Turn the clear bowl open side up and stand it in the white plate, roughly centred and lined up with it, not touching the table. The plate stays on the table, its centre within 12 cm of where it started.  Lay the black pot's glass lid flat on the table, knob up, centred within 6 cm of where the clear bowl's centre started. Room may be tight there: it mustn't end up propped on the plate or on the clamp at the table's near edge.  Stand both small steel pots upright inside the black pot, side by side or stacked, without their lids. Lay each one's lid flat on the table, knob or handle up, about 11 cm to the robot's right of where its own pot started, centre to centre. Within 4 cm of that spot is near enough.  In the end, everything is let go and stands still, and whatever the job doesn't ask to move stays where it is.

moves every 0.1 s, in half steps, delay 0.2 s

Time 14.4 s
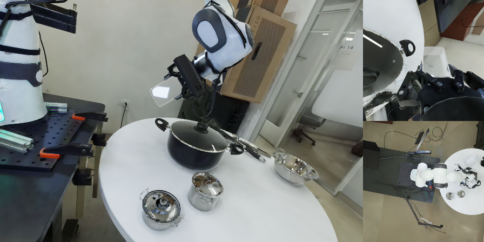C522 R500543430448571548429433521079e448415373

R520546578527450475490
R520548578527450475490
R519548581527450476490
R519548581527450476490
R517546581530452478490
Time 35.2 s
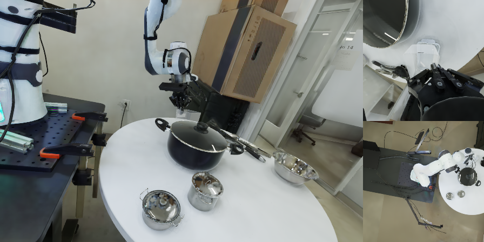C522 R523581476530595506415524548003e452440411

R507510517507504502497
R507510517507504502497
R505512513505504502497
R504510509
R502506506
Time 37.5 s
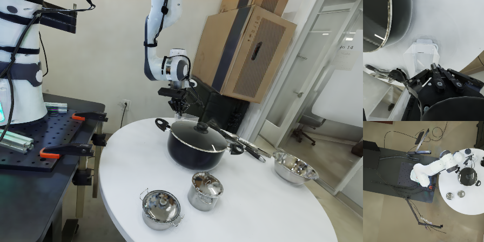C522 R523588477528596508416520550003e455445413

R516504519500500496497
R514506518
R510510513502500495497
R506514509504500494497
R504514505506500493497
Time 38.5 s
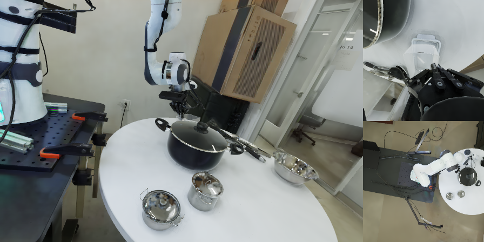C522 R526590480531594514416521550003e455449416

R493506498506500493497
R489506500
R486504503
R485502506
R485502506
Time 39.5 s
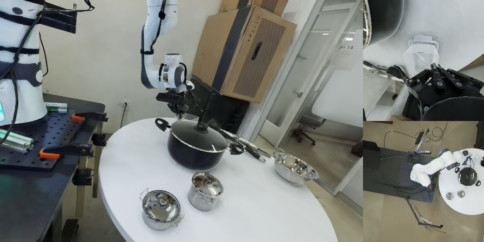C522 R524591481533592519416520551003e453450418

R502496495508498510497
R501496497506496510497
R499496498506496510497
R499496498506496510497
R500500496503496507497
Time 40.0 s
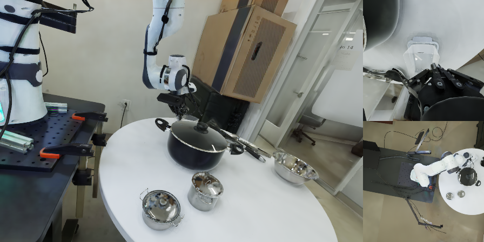C522 R524592481527593524416511553003e460450412

R500504494
R496506495
R492508497
R490508497
R492508497
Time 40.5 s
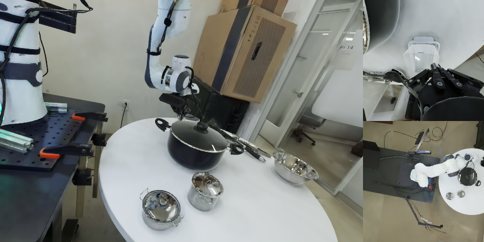C522 R525591480524593528416506554003e465450406

R494508496
R495506498
R497504499
hold
hold
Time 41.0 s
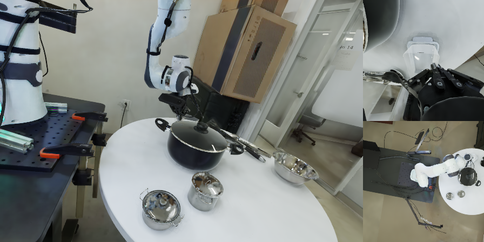C522 R524592480523594526415506552003e465450407

hold
R502502499502502499522
R502502499502502499522
R502502499502502499520
R503500501502502499511
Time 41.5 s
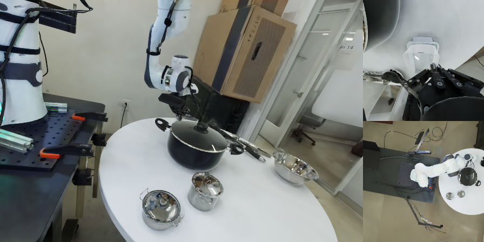C522 R524592480523594526415507552009e465450407

hold
hold
hold
hold
hold
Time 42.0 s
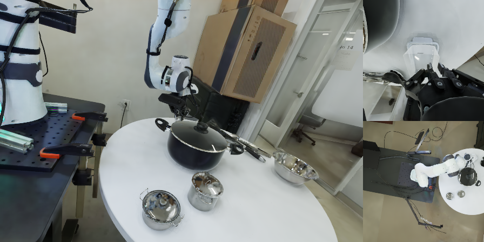C522 R524592480523594526415506552025e465450407

hold
hold
hold
R497478499
R494456496
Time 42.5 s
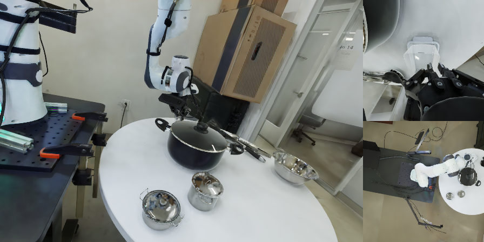C522 R524592480523593527415506552025e465450406

R492428490
R489404483
R491394443495510509540
R497394405489518517540
R503408381488524520540
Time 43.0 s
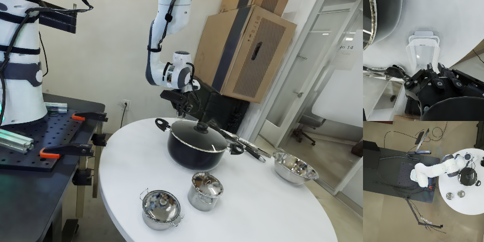C522 R526585482525593529415506553027e464446404

R503422376488522520540
R498438380488520520533
R484456410489514517524
R482458417490512519515
R484456416490514519506
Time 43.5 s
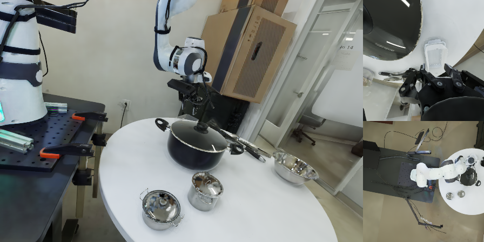C522 R532571465521595521425502566068e464434390

R489450407490516519500
R488454421491512516500
R489450418491512514500
R487448417491514516500
R488444410489516517500
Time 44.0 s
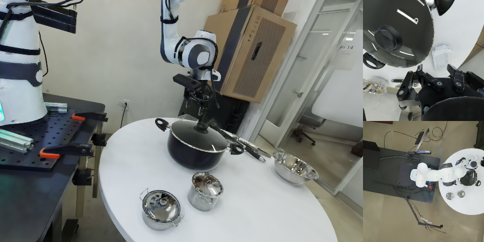C522 R536566451516597516433499575079e462429382

R485452424493512516500
R485450422491512516500
R486450420491514516500
R487448413491516516500
R485454429492510514500
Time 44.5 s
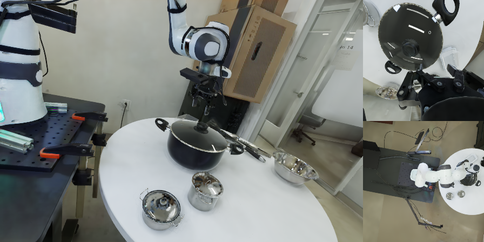C522 R539559438511599510444498583079e459424377

R487462430492510514500
R485470435493512516500
R486476437493512516500
R489478444494510513500
R490478452494508513500
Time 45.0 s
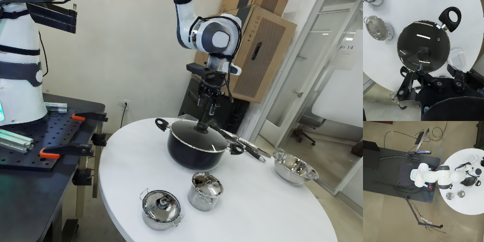C522 R542554425507600504453499588079e456421373

R486480465496506512500
R484488476497506510500
R482494481499504509500
R479500485499504509500
R480504487499504509500
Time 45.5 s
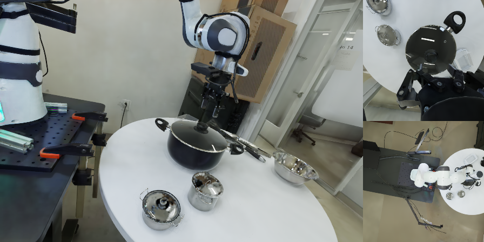C522 R544553418504600501458501591079e456421372

R480508487499504509500
R480510488499502509500
R479508491499502509500
R479506495499502509500
R480502497499500509500
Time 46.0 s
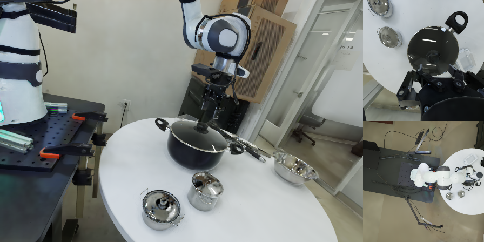C522 R544554416503600500460501592079e457421371

R480500499500500506500
R480498499500500506500
R480498499500500506500
R483498500500500506500
R486496501
R490496502
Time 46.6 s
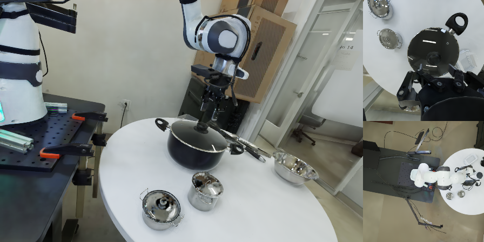C522 R543555415501600500461501592079e457421371

R494494502
R497494499
R499494496
R499494496
R499496496
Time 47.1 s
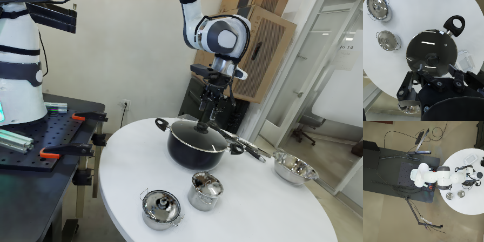C522 R542555416500600500461500592079e457421371

R499498496
hold
hold
hold
hold
hold
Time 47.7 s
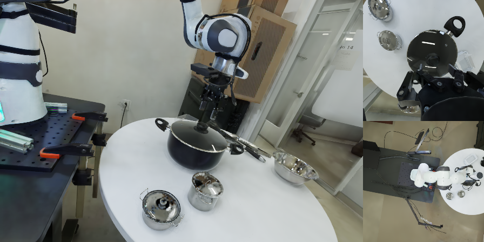C522 R542554415500600500460500592079e456421371

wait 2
R501514502
R501528502
R501542502
R503554503
R508564503
R512570504
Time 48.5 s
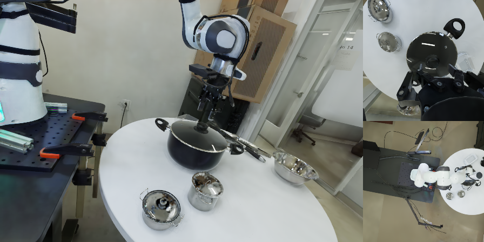C522 R540556415499600500460500592079e457421371

R514568503
R517562504
R517548506
R517532506
R520522507
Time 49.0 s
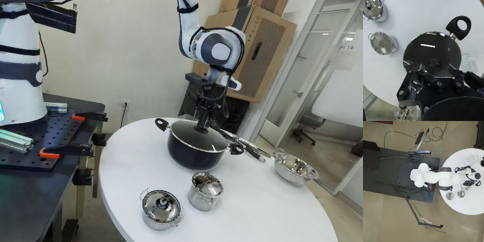C522 R539565414498600501460498592079e461424371

R520516507496500495500
R520516507496500495460
R522516506496500495460
R518516508499502496460
R513514506499502498460
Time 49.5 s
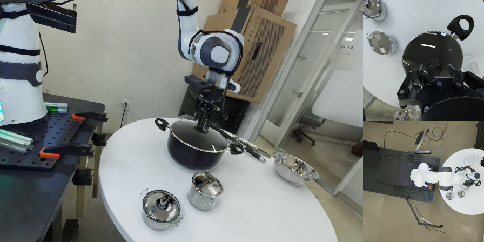C522 R539566415498600501460499591071e462425372

R510510503499502498460
R506504500500502500460
R501504497500500500460
R501504497500500500460
R501504497
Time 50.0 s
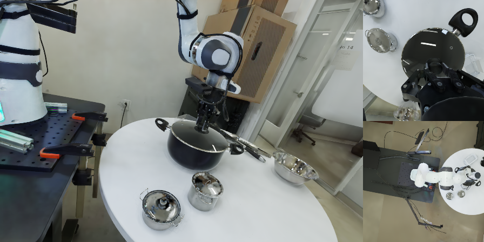C522 R541568416500600500460500592046e463427373

R501504497
R501504497
R501504497
R501504497
R501504497
R501488497
R501472497
R501450497
R501426497
R501416497
R499408498
R496418500
R488436498
R484452498
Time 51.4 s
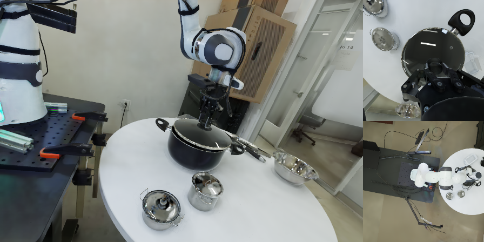C522 R543563415501600499460501592046e461425373

R482460498
R482462498
R482462498
R484464498
R487472494
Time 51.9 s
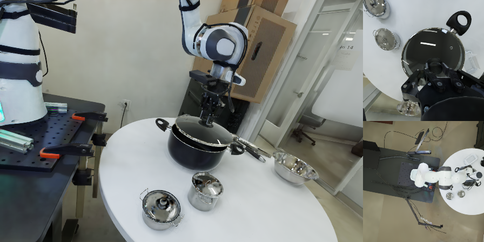C522 R543560416500600499461501592046e459423373

R491484493
R493496494
R497504497
R500506500
R503506503
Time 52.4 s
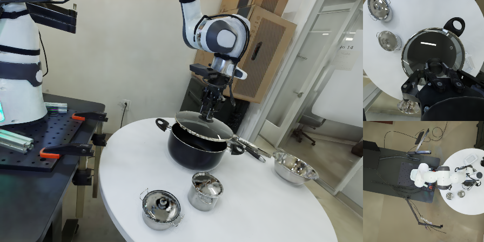C522 R541555415500600500460500592046e456421372

R506504504
R506502504
R506502504
R506502504
R506502504
R506502504
R506502504
R487504490502510499490
R467506476500518500490
R443508458500528500490
R423504442497534499490
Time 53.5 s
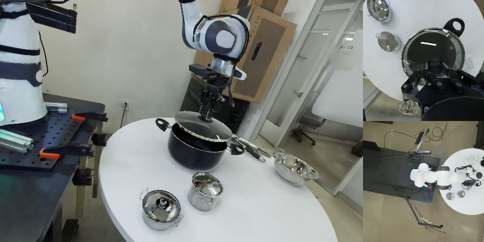C522 R540556415499600501461499592046e456420371

R412496434497536497490
R406490430497538497490
R401486429497538497490
R401486429497538497490
R422486445497530497490
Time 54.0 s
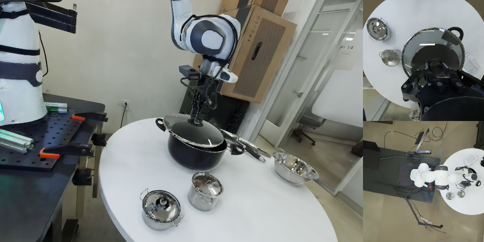C522 R529559407498600501479498598046e451416370

R422488445497530497490
R420488443499532496490
R411490438499534496490
R428490449497526497490
R425490446497528497490
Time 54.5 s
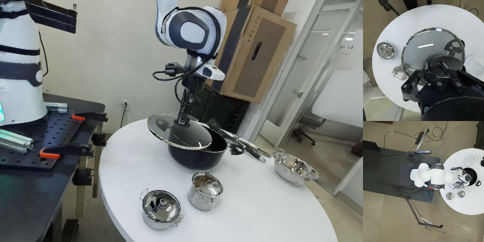C522 R516559398499600501497499600046e442411368

R423488446499530496490
R414490439499532496490
R429490451499526496490
R426492448497526497490
R424496448499528496490
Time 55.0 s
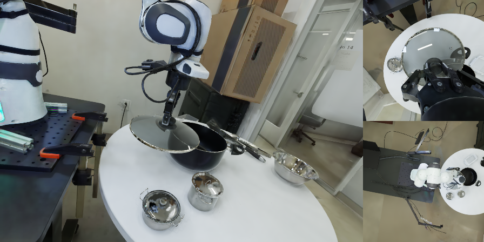C522 R504560389498600501513499599046e434408366

R420500445499530496490
R429524451499526496490
R442544461499520496490
R462558474499514498490
R479568485498508501490
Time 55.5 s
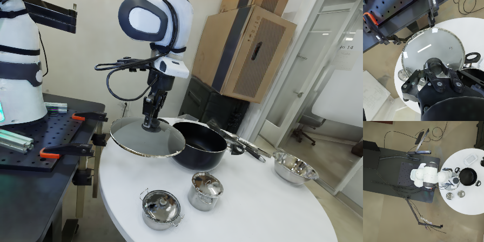C522 R492563381499600501527499596046e429406365

R491576493498506501490
R499582498
R502588506
R506588509
R504568509
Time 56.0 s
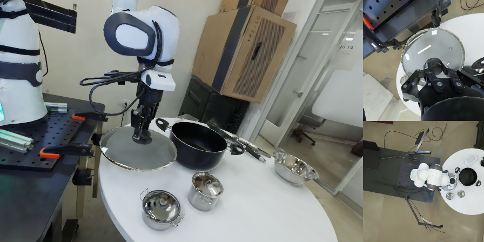C522 R488573377501600500531499595046e439410365

R504562505
R503554503
R503550501
R499544503
R499538503
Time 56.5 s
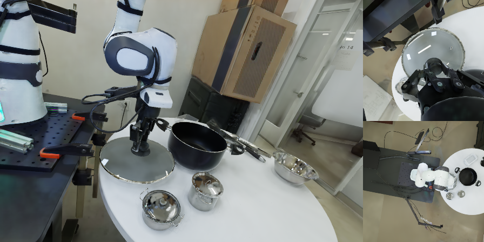C522 R489584378500600500531500595046e453418369

R497534503
R496530501
R496528501
R496526501
R494524502
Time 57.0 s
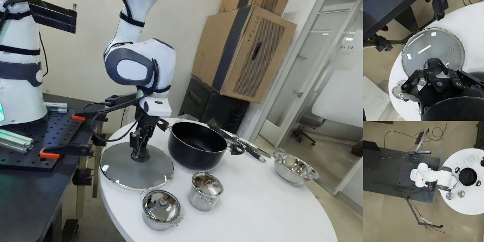C522 R490589378500600500531500595046e459423371

R494518500
R494512500
R494508500
R494506500
R492504501
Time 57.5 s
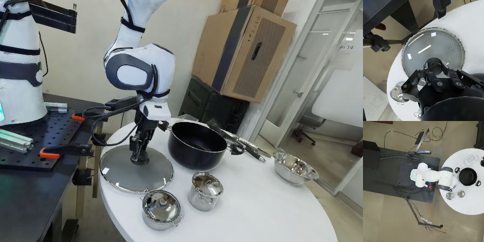C522 R490592378500600500531500595046e461425372

R491504499
R492504501
R492504501
R494502500
R496500500
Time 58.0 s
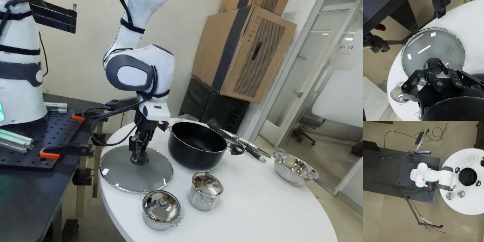C522 R490593379500600500532500595046e462426373

R495498498
R495498498
R495498498
R497498499
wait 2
R497498499501500502524
R497498499501500502524
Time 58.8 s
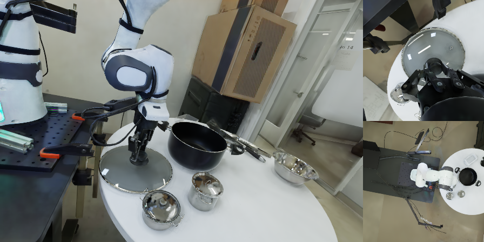C522 R490593379500600500532500595046e462426373

R497498499501500502524
R499498498500500500517
R499498498500500500508
hold
hold
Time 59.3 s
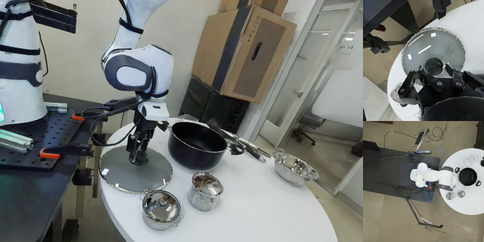C522 R489593379500600500532500595070e462425373

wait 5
R500478500
R500456500
R508428486501500502474
R515408473501500502473
R528418446500498500477
R537438425500498500486
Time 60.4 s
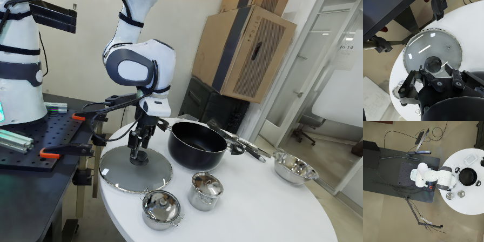C522 R490588378500600500533500595062e458422370

R538462416
R527484442
R532492444
R541494445
R550492435
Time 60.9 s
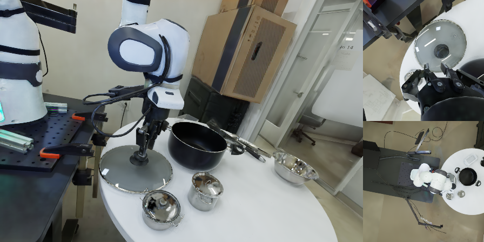C522 R496578365500600500534500594044e448414359

R543494451
R544494448
R547494445
R553494438
R544498453
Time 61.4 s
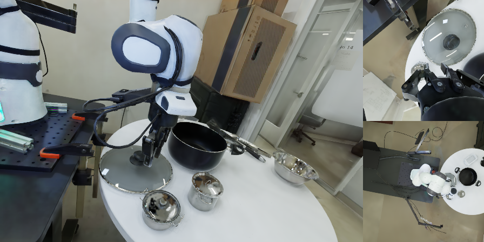C522 R502576353500600500533500595044e447414353

R541502456
R537506464
R539508468
R538510470
R534514478
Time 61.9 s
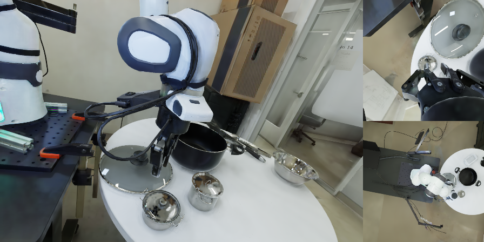C522 R508573342500600499533501595044e446414349

R530518484
R525524492
R523530498
R522534500
R523534498
